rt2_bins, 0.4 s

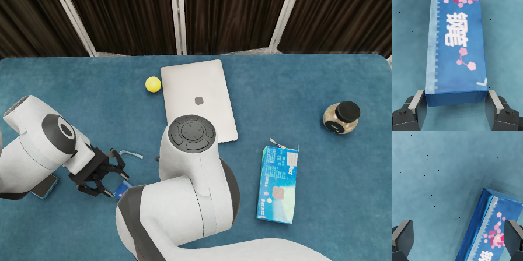R 285 29 152, -9 13 -99, -96 25 12, 74. L 306 205 49, -30 -50 -81, -81 58 -6, 49. Camera 160 -38 866, 37 4 -93, 9 -100 -1

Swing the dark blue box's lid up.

0 122 167 106 132 132 118 33 130 157 122 121 132 169 227
